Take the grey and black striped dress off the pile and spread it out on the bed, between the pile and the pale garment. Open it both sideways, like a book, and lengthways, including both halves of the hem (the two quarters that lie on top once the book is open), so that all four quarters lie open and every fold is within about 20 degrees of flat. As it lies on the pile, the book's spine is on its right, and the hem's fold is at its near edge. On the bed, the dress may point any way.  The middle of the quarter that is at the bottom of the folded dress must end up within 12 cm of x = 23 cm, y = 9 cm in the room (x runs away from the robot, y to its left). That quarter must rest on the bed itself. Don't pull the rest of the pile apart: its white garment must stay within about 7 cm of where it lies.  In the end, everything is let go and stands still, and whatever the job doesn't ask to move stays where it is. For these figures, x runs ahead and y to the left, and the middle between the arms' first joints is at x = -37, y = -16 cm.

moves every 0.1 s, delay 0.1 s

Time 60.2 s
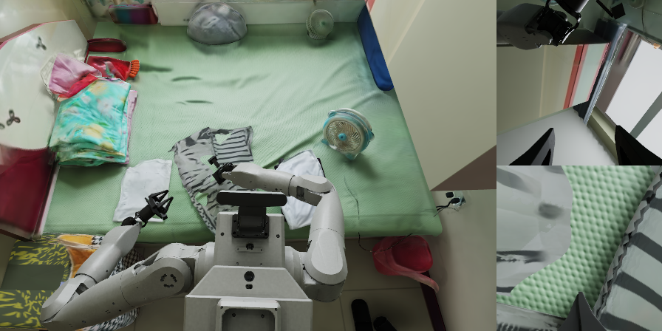C563 R462864418469590532572500569000e574785360 L413815371574481564440524576049e357769245

R507511492
R500500500500500500500
hold
R501502499
R501502499
R501502499
R501502499
R501502499
R501502499
R501502499
R501502499
R501502499
R501502499
R500497500
R499493501
R498484502
R497475504
R501464502
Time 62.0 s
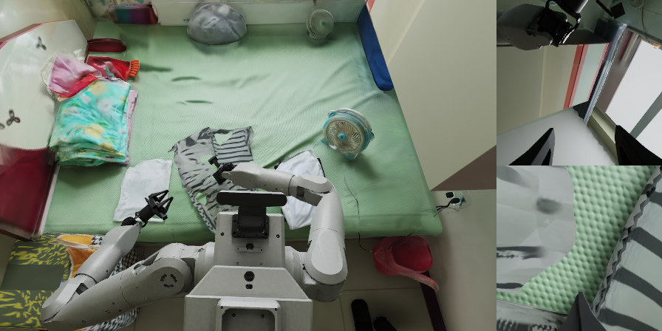C563 R463863417471591530572500569000e575784360 L413815371574481564440524576049e357769245

R504453500
R514447494
R523447489
R531456483e543473503
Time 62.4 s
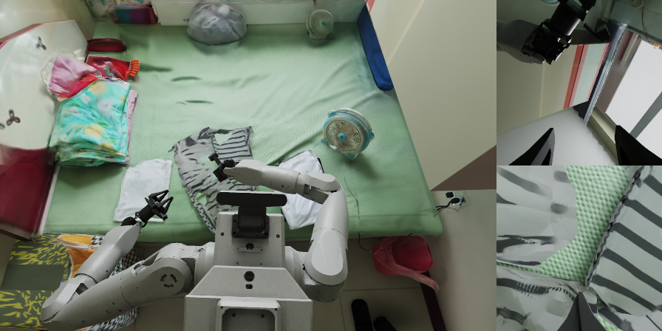C563 R466848414471591530572500569000e582780361 L413815371574481564440524576049e357769245

R535464482502500502500e545471501
R536470486503501502500
R533474489504502502500
R530481486503502502500
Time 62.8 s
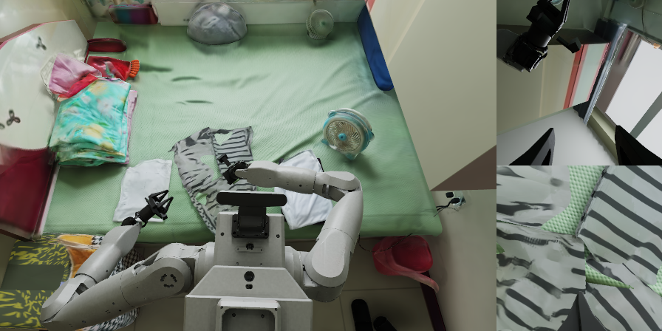C563 R479836406470590532572500569000e598772359 L413815371574481564440524576049e357769245

R529483483502501503500e535484489
R530483482502501503500e536484487
R532482485503501502500
R519483495503502502500
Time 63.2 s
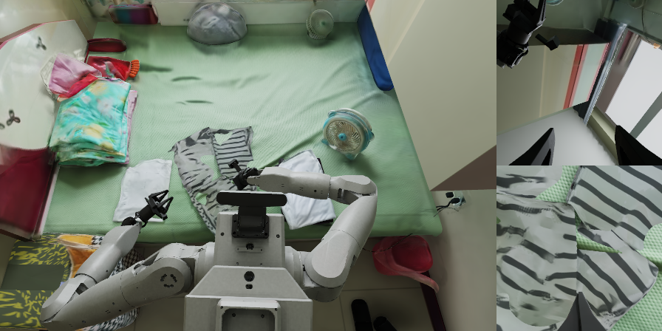C563 R491833397469589533573501568000e611769354 L413815371574481564440524576049e357769245

R518485493503501502500
R518485491503501503500
R520485488503501502500
R520489492
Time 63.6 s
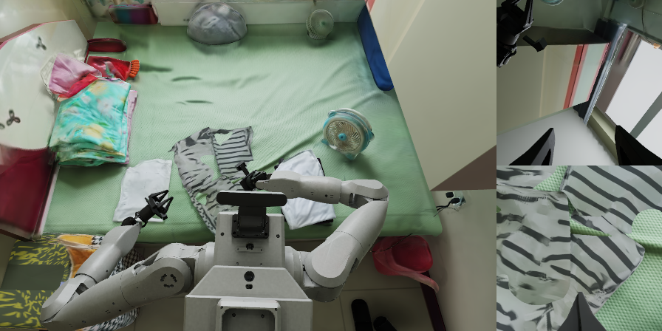C563 R500828392467587536574500567000e621766348 L413815371574481564440524576049e357769245

R511491495
R508491497502501502500
R506491496502500502500
R506492495
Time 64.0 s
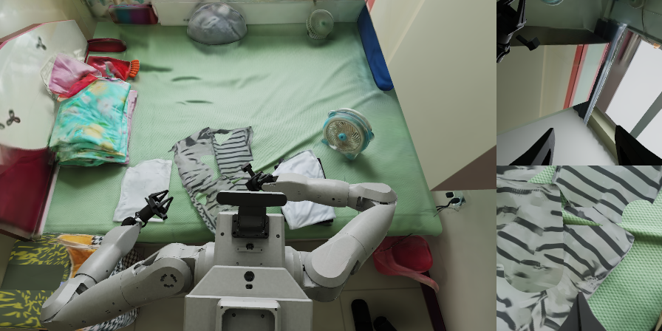C563 R504827391467587538575500566000e626764344 L413815371574481564440524576049e357769245

R507493498
R505493498501501502500e508502491
R504492497e507503491
R505494495
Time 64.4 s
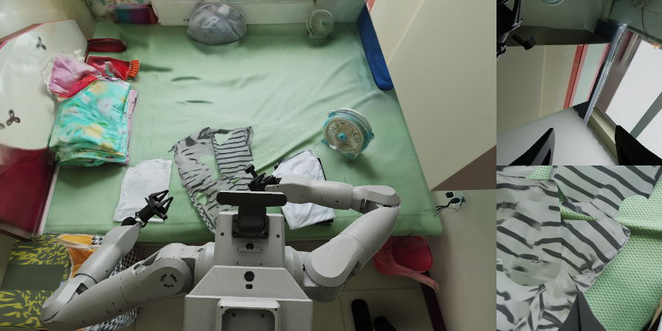C563 R507826389467586538576500565000e628764341 L413815371574481564440524576049e357769245

R504494497
R501493500
R499493501
R498494502
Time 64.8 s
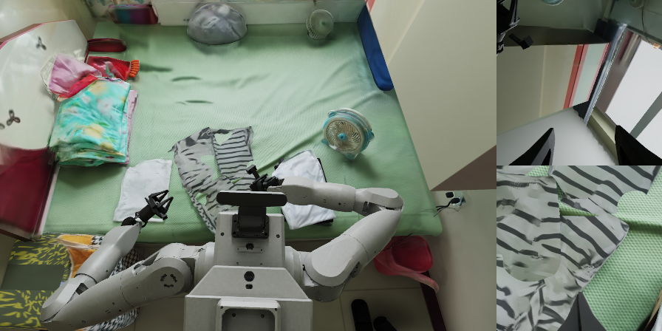C563 R509826388467586538576501565000e630765339 L413815371574481564440524576049e357769245

R498494502
R498495501
R499497501
R499497501
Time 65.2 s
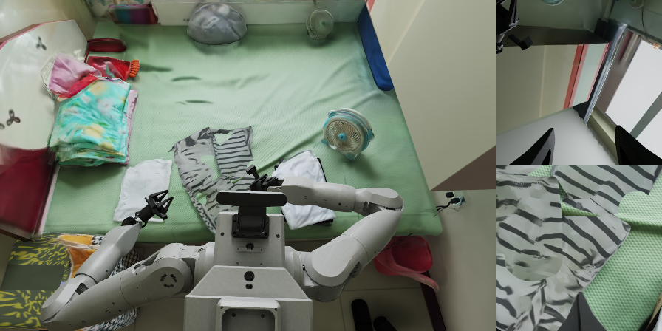C563 R508826387466586538576501565000e630764339 L413815371574481564440524576049e357769245

R500498502
hold
hold
hold
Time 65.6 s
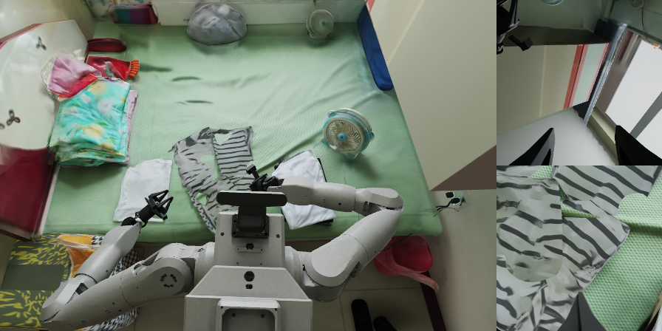C563 R508825388466586538576501565000e630764339 L413815371574481564440524576049e357769245

hold
hold
hold
hold
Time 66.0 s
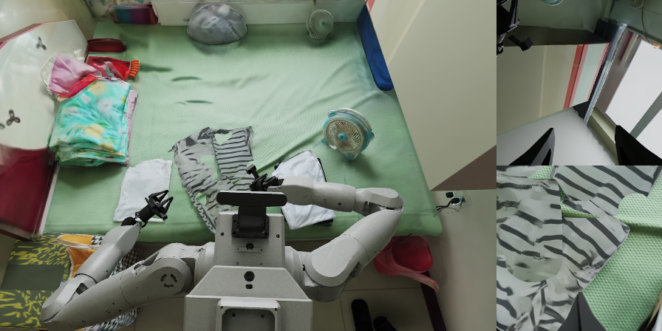C563 R508825388466586539576501565000e630764339 L413815371574481564440524576049e357769245

hold
hold
hold
hold
